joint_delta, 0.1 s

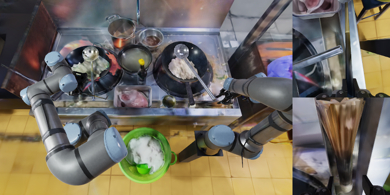R joints -110 -100 -136 -50 119 70, 304 -516 83, -7 54 -84, -99 4 11, 49. L joints -56 -54 -134 -86 88 132, 265 405 263, -4 -6 -100, -99 15 3, 12. Camera -220 12 1202, 43 -1 -90, 0 -100 1

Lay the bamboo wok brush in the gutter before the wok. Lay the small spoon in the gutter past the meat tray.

R508659546353471518499 L631396423655495752488
